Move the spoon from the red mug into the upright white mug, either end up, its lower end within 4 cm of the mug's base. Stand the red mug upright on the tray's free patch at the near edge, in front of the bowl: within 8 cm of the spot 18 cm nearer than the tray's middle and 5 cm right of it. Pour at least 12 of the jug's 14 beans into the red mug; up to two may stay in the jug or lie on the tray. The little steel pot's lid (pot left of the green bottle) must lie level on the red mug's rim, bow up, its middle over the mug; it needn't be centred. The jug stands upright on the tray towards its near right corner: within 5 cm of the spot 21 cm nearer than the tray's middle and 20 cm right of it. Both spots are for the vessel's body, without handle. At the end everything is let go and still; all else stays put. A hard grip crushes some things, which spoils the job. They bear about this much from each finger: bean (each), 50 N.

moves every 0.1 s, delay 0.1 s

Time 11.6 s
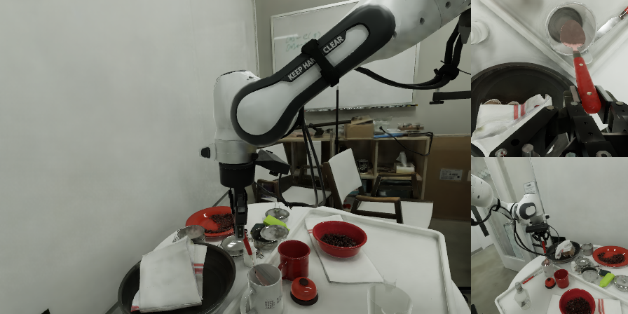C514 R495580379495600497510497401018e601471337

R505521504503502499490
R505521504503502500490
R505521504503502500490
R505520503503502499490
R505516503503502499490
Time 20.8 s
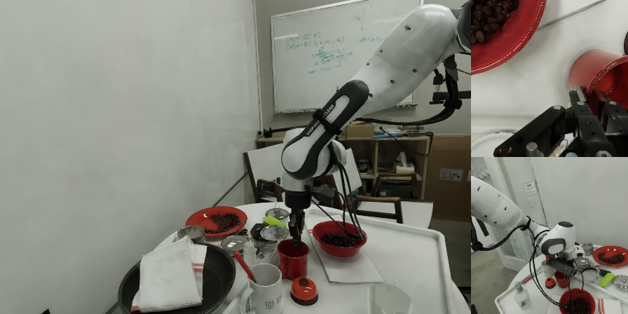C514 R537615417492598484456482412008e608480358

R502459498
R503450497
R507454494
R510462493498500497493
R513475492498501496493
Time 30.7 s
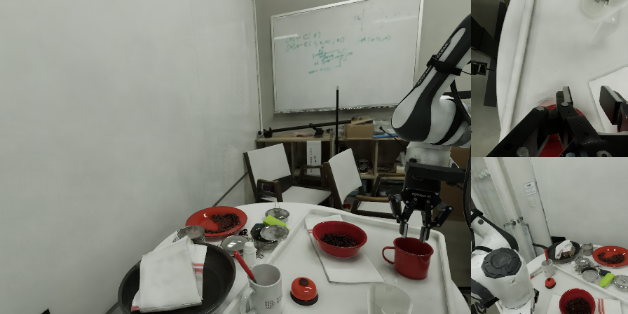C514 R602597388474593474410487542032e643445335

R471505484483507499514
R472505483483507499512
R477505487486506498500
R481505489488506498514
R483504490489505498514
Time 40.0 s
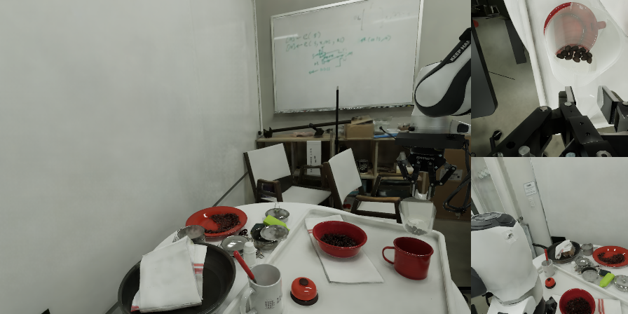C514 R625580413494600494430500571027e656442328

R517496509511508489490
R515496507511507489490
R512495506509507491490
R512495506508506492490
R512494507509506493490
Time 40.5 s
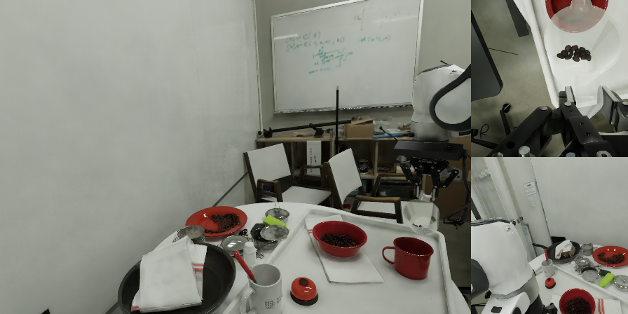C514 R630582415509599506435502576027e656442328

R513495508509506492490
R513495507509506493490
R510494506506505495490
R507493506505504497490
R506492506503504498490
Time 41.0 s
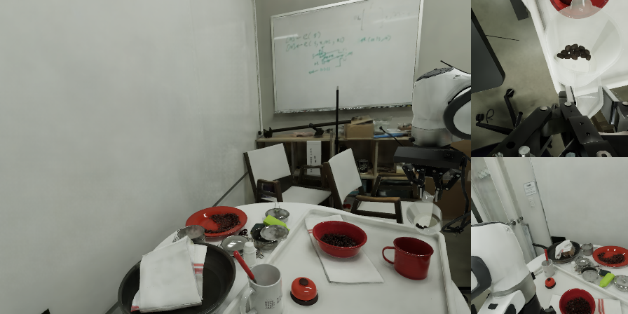C514 R633583416517598513437501578027e656442328

R506492507503503498490
R506492507503503498490
R506492507503503498490
R504492506502502499490
R503493504
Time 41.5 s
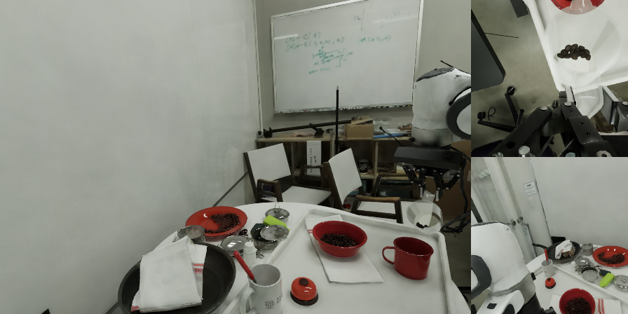C514 R634583416518597514439500579027e656442328

R502495503
R501497502
hold
hold
hold
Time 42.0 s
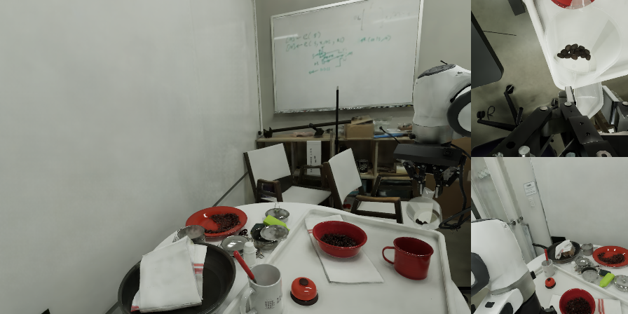C514 R634581417518597515439499580027e657442327

hold
hold
hold
hold
R499501499501500498490
R497501498502500497490
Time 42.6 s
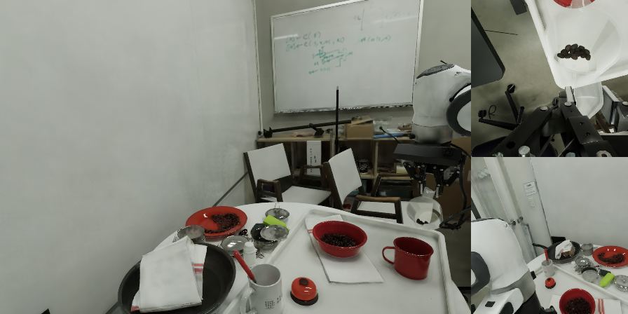C514 R635581417519597515439500580027e657442327

R494500496506500493490
R491499493509500490490
R488498490512501486490
R485497487513501484490
R483497485514500483490
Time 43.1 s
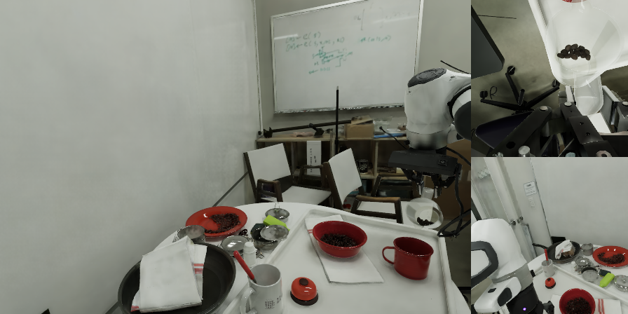C514 R633580416532592524439500580027e655441326

R481496485515500482490
R481497486515500482490
R480499486515500482490
R480502487515500482490
R479505487515500481490
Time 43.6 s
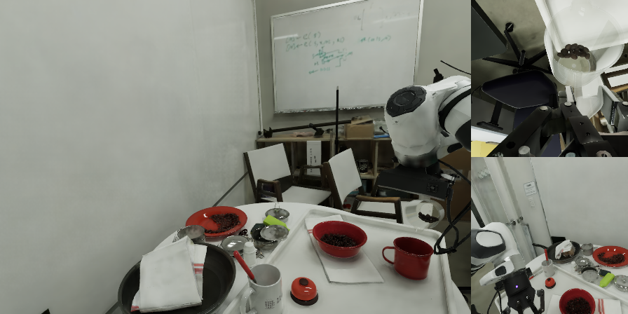C514 R626577410552575540440499580027e649442325

R479508487514500481490
R478510487514499480490
R480511489512499482490
R481512490511499483490
R484513491510500484490
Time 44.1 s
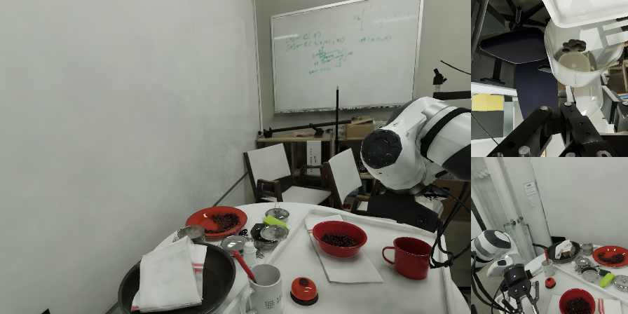C514 R619575405568551553439498580027e635446329

R485513491509500484490
R486514491508500485490
R487515490507501486490
R490515491505501489490
R492514491504501490490e463525500
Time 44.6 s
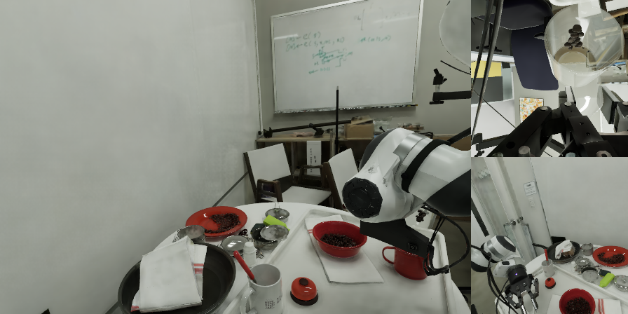C514 R613576402574530559438497579027e621454333

R495513491503502491490e466523497
R496512490503502490490
R498511491503503492490
R499511491502503493490
R501511492501504493490
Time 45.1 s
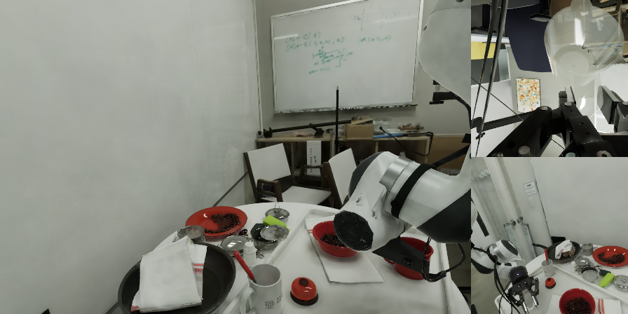C514 R609577400576518563437497577027e611460333

R503511493500504495490e481515493
R505510494499504496490e485511493
R506509494499503497490
R506509494498503498490
R506508494497503499490
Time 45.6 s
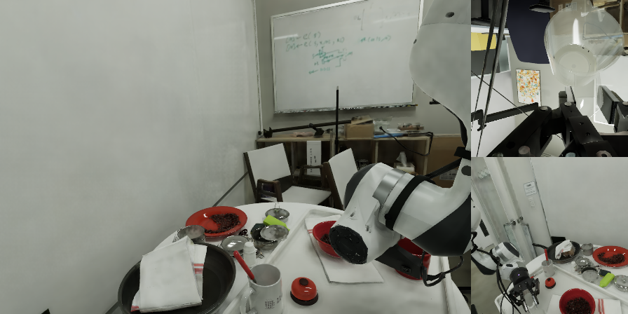C514 R608578400577513563437498578027e607463332

R505507496497503499490
R503506498
R501505499
R499504500
R499502500
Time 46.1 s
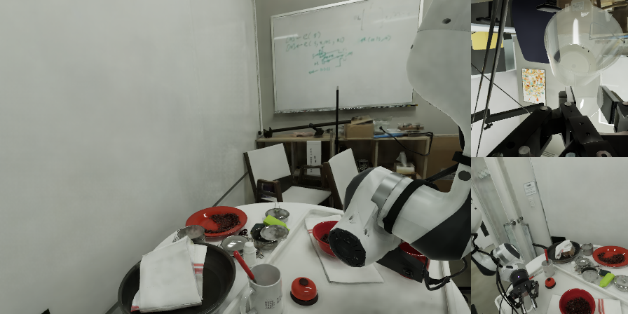C514 R610580398579513560440499580027e605464331

hold
hold
hold
hold
hold
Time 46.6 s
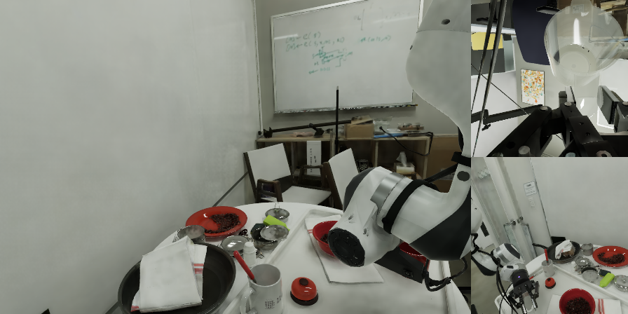C514 R610580398579514560439500580027e606464331

R501498501499500502490
R502498502498499504490
R506496506494498508490
R510493508491497512490
R516489511488495515490e552458493
R520486514485493518490e565452491
R523485514484490519490
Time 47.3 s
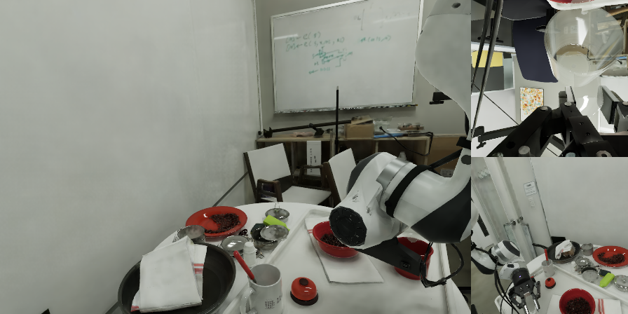C514 R610582401576528559439500579027e612459331

R524486512484488519490
R525488510483487519490
R524491509483486518490
R524492509483486517490
R523493510483486517490
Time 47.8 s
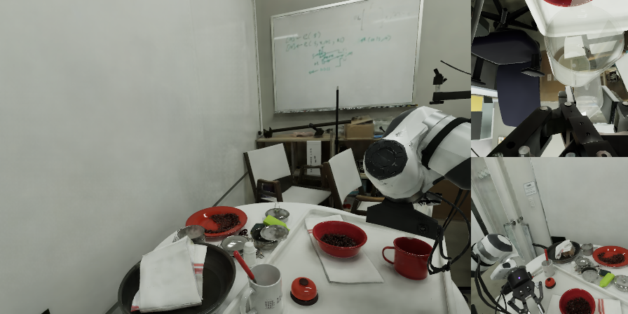C514 R616580408559557558429501571027e634447329

R521495510483485516490
R520496510483485515490
R519498510484484513490
R517499510484483512490
R516501510484482510490
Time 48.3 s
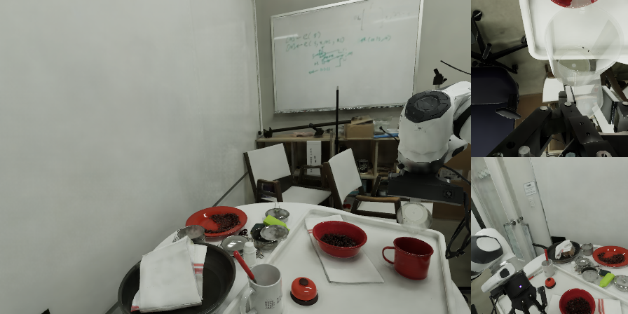C514 R622580414535579550418500558027e652442326

R515503510484481509490
R513505510484481508490
R512507510483482507490
R510510510483481505490
R509513511483481504490
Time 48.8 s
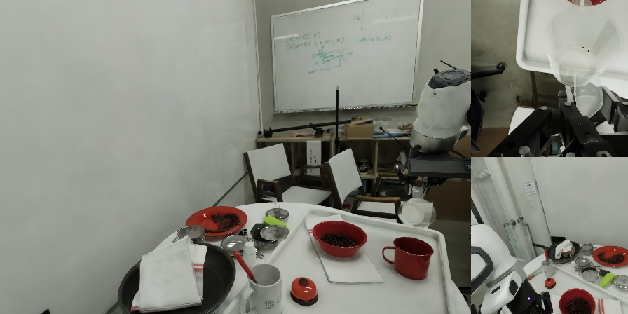C514 R626580420516591539408499539027e658442327

R508516511482480503490
R507518513482479503490
R505519516481478502490e468509524
R504520518480477501490e464513529
R501522518477476499490e461516536
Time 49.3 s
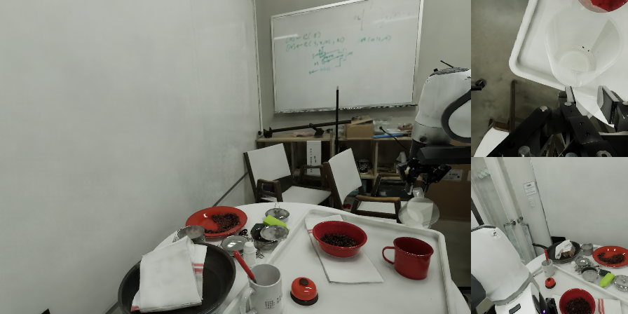C514 R629583425502598522402498518027e654443331

R499524518476476499490e460521542
R498525520476478498490
R499527520477480496490
R499528518477482495490
R498529517476483494490
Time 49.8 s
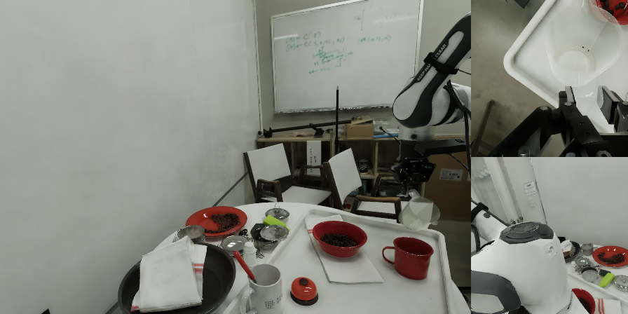C514 R629588431499600496401499490027e643449343

R497530516476484494490
R497531516476484493490
R498533515477485492490
R498534515477485491490
R500535514477485490490
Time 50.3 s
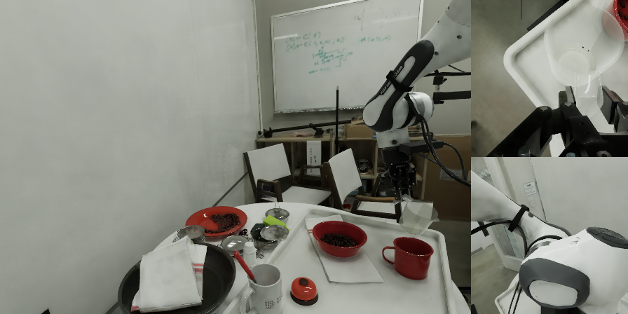C514 R628594436507596474405499470027e634460357

R502536514477485488490
R505528511483490490490
R506527508487494491490
R507524504489497492490
R507520502490498493490
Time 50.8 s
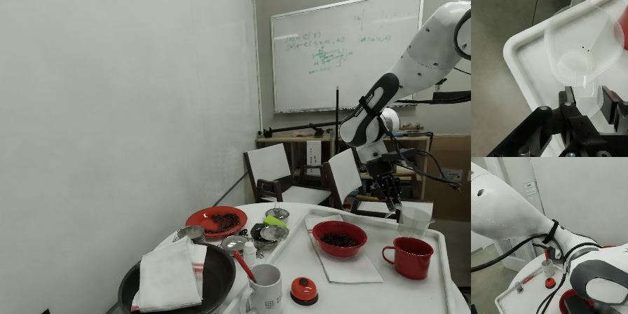C514 R626605440521587456411499455027e626478371

R507518501492498494490
R507516500493499494490
R508512498494500495490
R507511497494500495490
R507510496495500496490
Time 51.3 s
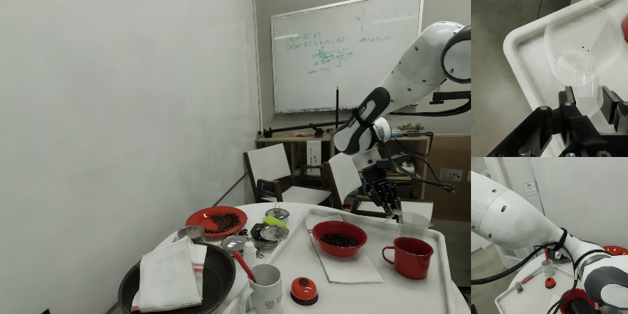C514 R626610442524584452412499453027e625487375

R507511496495500496490
R508511495495501496490
R508509494496501496490
R508507494496501496490
R507504494496501496490
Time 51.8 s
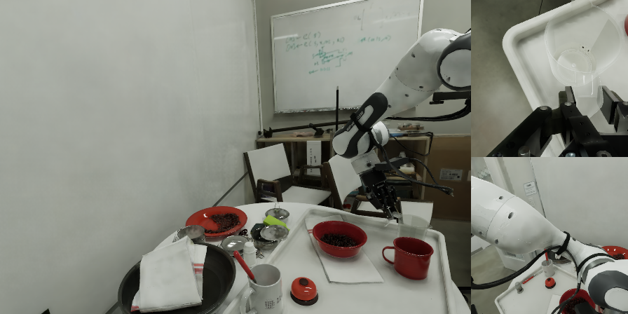C514 R626613442525583451412499453027e625490377

R506503494496501496490
R507503494496501497490
R507503494497501497490
R506503495498501497527
R504502497499502497527
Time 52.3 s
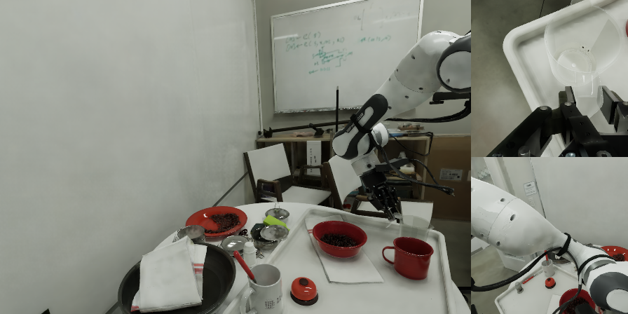C514 R627613441526582449412498452027e625491377

R501501498499502498527
R499501499500501498520
R499500500500501499511
hold
hold
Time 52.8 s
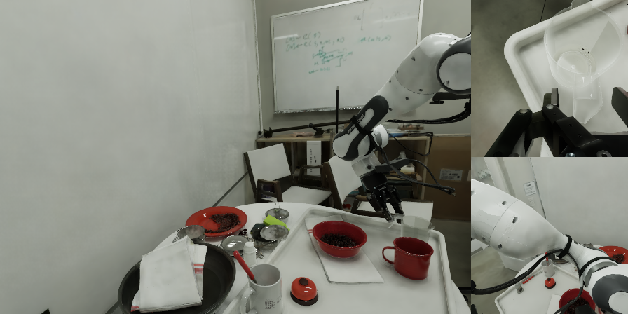C514 R628614441527581447411500453054e626492378

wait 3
R499495503
R497490506
R491477515501499501500
R485466522
R474466520503495503500
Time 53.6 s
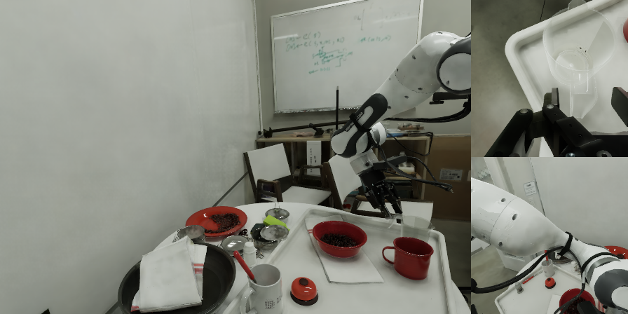C514 R627611442527581447411500454054e626492378

R465470516505491506500
R461477509506489507500
R457481502506486509500
R455484500507484510500
R458486499507484511500
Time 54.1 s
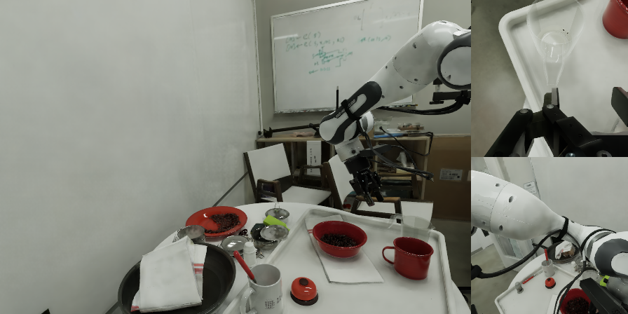C514 R613601449526585455416498446054e624489376

R459488496508484511500
R459489495508484511500
R458489493508484511500
R456489493507484511500
R456490492507484511500
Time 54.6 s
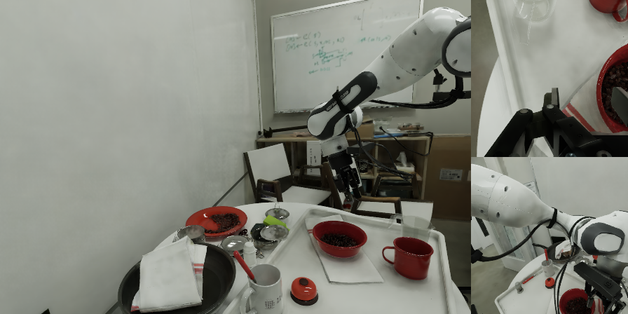C514 R595598450523592467426495433054e620485372

R456491493507484511500
R469493494506487508500
R470494494505488508500
R467495495506487508500
R461495496506486509500
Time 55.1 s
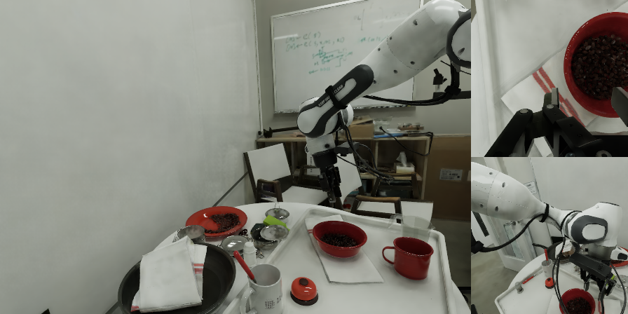C514 R579595450518596477436493423054e617482368

R469495495505489507500
R467495495505489507500
R463495498506488508500
R457495499507487509500
R466495499505489507500
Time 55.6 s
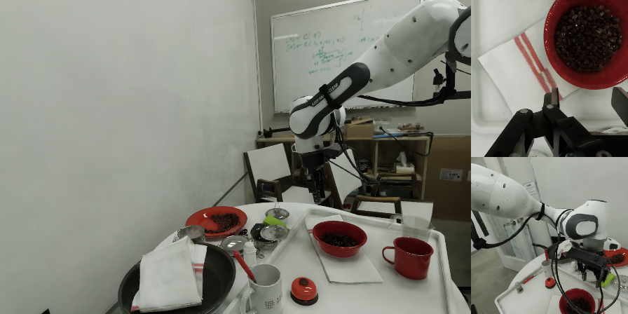C514 R565595449512598484446493416054e615482366

R465496500505488506500
R461497502506488507500
R455499504507487508500
R464502504506489506500
R462508504506489506500
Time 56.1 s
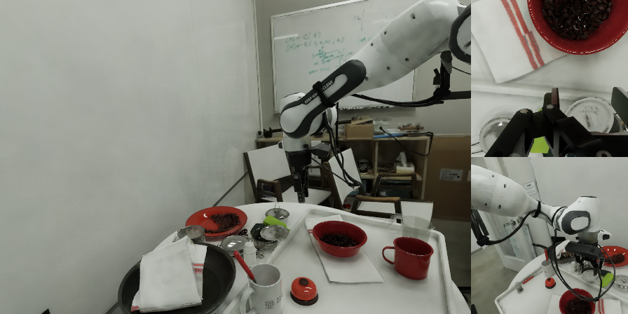C514 R552593449506599490454494411054e613482364

R460512505506488506500
R458514506506488506500
R463514506506489505500
R468515506506491505490
R473515506505492504490
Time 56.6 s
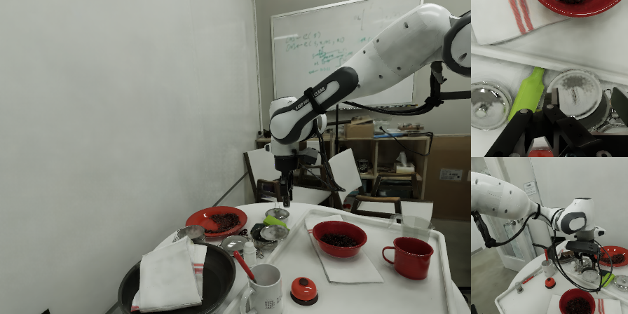C514 R538595448501600495463496407054e609487364

R477514506504492504493
R480513506504493503500
R483511506504493503500
R484510505504494503500
R485509505503494503500
